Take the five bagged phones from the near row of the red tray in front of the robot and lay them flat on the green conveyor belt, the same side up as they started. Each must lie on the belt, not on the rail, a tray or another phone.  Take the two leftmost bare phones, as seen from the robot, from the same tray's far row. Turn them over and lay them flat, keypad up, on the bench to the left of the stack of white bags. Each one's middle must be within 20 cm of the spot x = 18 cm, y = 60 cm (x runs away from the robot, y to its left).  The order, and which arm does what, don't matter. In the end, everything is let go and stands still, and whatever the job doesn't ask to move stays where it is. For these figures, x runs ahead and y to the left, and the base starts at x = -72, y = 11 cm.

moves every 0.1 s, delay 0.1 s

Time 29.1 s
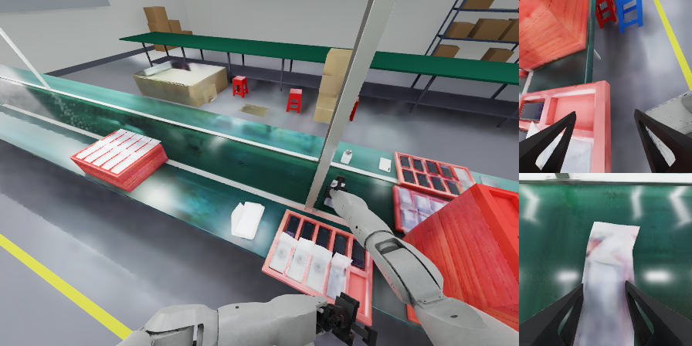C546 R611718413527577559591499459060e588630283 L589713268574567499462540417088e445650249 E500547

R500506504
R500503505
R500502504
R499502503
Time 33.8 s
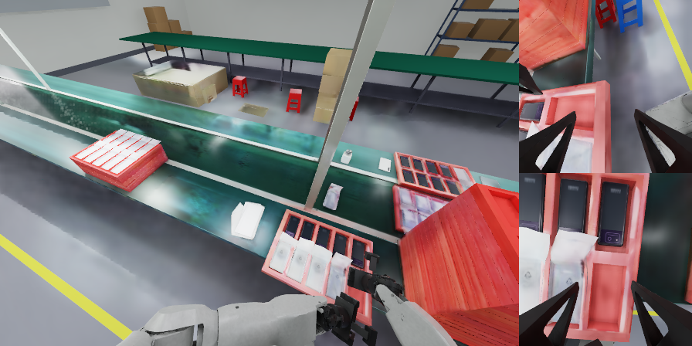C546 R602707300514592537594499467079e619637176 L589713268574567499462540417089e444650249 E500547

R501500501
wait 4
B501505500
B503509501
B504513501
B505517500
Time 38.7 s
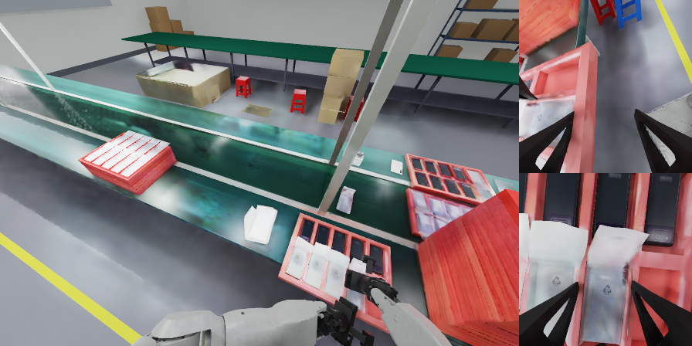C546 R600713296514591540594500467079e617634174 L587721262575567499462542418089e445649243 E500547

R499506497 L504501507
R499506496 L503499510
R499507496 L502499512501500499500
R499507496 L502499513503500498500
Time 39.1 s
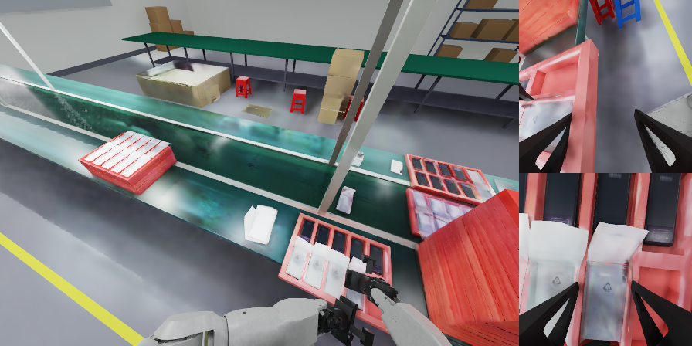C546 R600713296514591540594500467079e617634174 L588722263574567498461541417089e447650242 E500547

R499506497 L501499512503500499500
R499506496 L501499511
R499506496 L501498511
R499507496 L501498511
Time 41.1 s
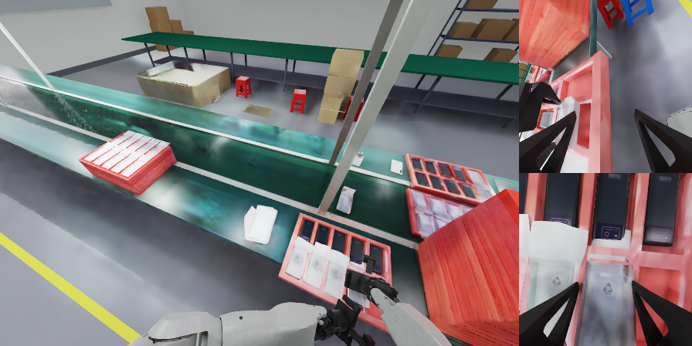C546 R600713297514590540594500467079e617634174 L589715265582557509465561429088e443649243 E500547

R499506496 L498499509e499502497
R499505496 L498500508
R500503496 L498502508501497500500
R500501496499500500460 L498502508
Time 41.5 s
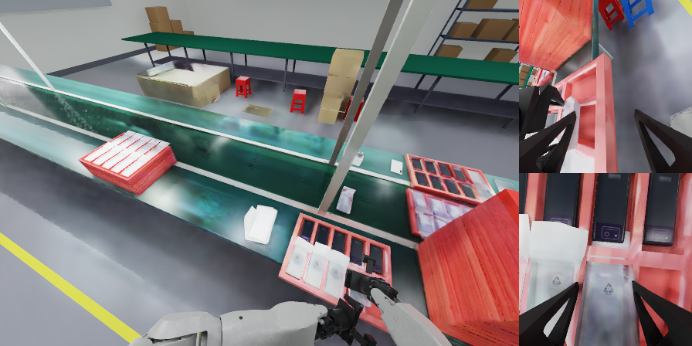C546 R600713297514590540594500467079e617634174 L590713265582556509465562430088e443649243 E500547

R500500496499500500460 L498502508
R502499496499500499460 L496502504
R501499496499500500460 L495503499
R500500495499500500460 L496502500
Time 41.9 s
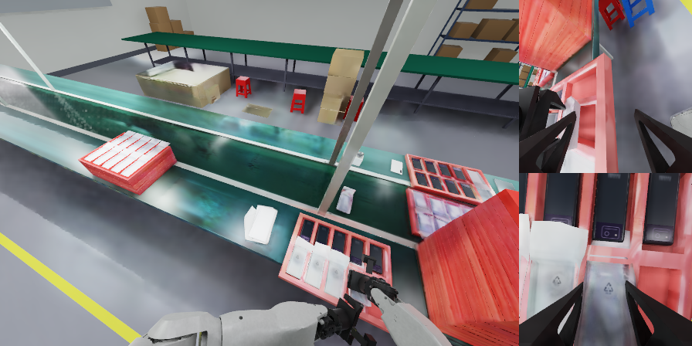C546 R600713297514590540594500467060e617634174 L590713266582556510465563430088e443649243 E500547

R500501495499500500460 L497502501
R500502496 L497504501
R500503496 L497504501
R500503496 L496504501
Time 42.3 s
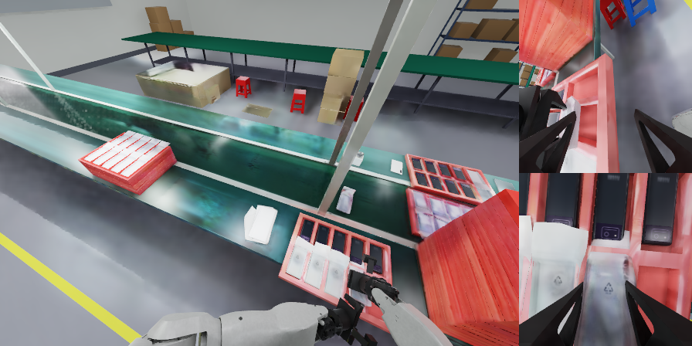C546 R600713297514590540594501466060e617634174 L590712266582556511466564431088e443649242 E500547

R501502496 L496504501
R500502496 L497504501
R501502497 L498504501
R501502498 L498504502
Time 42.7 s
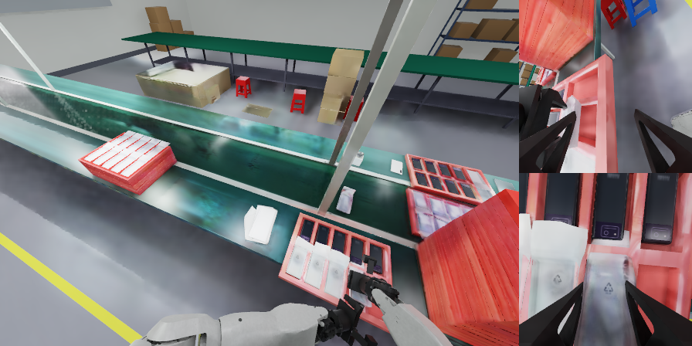C546 R600713296514591540594500466060e617633173 L590712265583555511467563430088e442649242 E500547

R500502499 L498503502
L498503502
R500485499503500498490 L488502500495500503500
R499468499507500497490 L478500498489500506500
R503459510510500497490 L463502512486499508500
R510459523511501497490 L452507528487499509500
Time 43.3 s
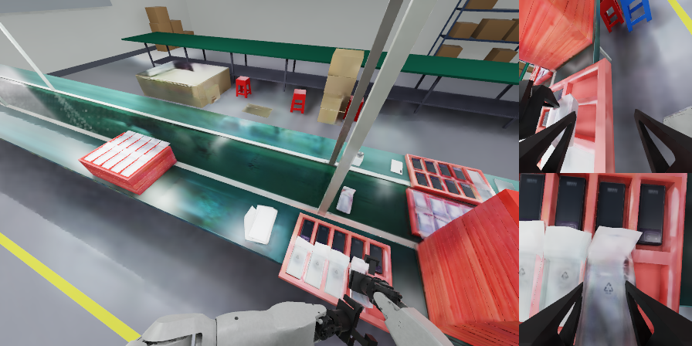C546 R598704295516588545594500466060e617633172 L584711265580560504465552423088e438648243 E500547

R524474550509502497490e494515523 L457507528490501507500
R533486571508504498490e490526546 L471502515493503504500
R536493585507505499490 L488502494496503500500
R537495589507505499490e495526571 L497506477497504499500
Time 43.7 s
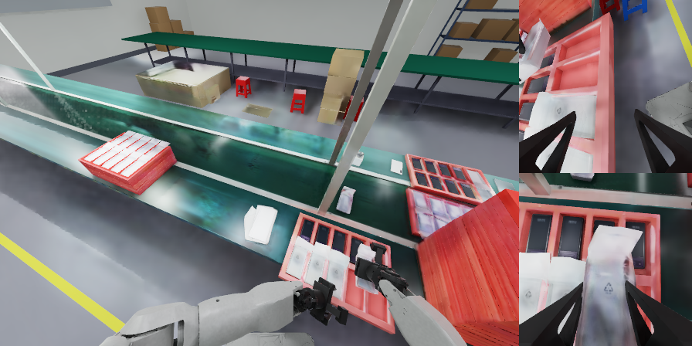C546 R607699309521584550593498464060e617635177 L569715278574567503464543417088e430645246 E500547

R541495592507505499490e497521577 L500505479498504499500
R544495598507506499490e498517583 L502502482498504499500
R547494604507506498490e499512591 L504500484498504498500
R548493610507506498490e498507598 L505500485498503498500
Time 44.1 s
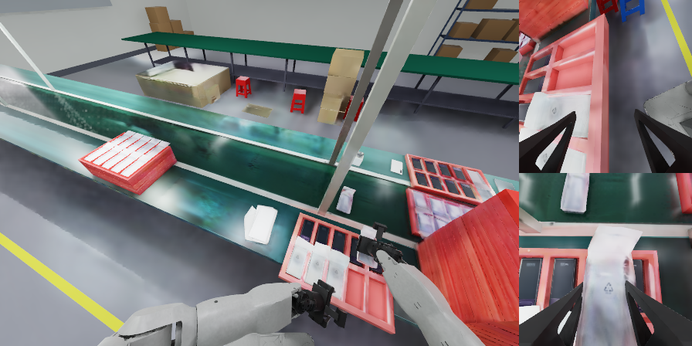C546 R620700333525581552591498458060e616641198 L568715276574567501463542417088e429645245 E500547

R552493616507507498490e497502606 L504500485498503499500
R557491623508507498490e495495615 L504500485498503499500
R559493627508508498490e492490620 L504500488498503499500
R560495630509508498490e487483627 L503500492
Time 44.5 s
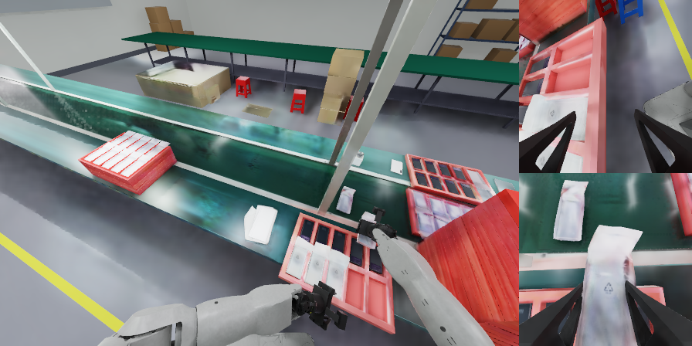C546 R630702353529580553589498455060e615642217 L569716273575567499462542417088e429645245 E500547

R556499624508507498490e485478625 L502500497
R552503618507506499490e482473624
R548507611506504499490e479469622
R544511606506503499490e476464621
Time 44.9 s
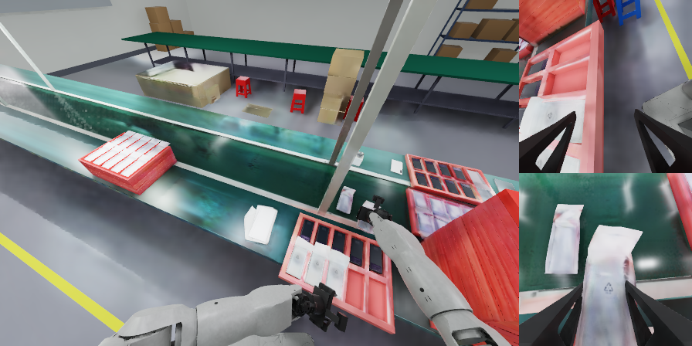C546 R638705369531579554588499452060e613640234 L569716273575567499462542418088e429645245 E500547

R537512591505503499490e475464608
R531514577505502499490e475466596
R524514562504501499490e477469582
R518513549504501499490e478472568
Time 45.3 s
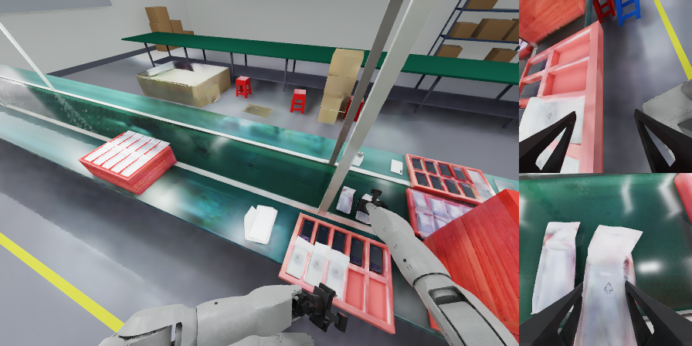C546 R646712386532577554586499450060e608635255 L569716273575567498461541418088e429645245 E500547

R512510537503500499490e481477553
R506507526e485483539
R501501517
R498498512504500501490
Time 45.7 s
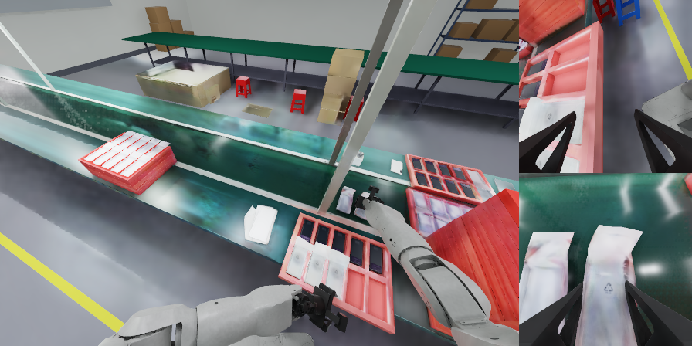C546 R648717393533577554586499449060e604630268 L569716273575567498461541418088e429645245 E500547

R500499508
R501500506
R501498507502500500521
R500494510503499499521
